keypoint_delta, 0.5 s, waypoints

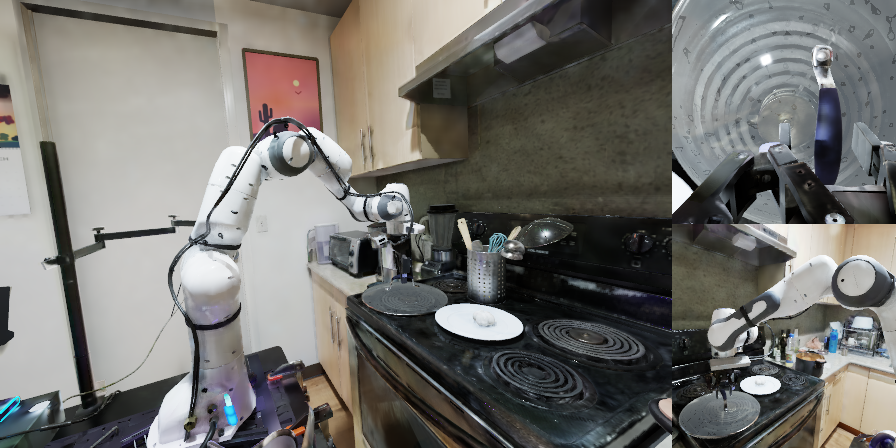R 221 311 968, 0 100 -1, -5 1 100, 49. Camera 395, -1 9 100, 100 7 0

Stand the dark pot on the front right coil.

R506451487500501505501500496
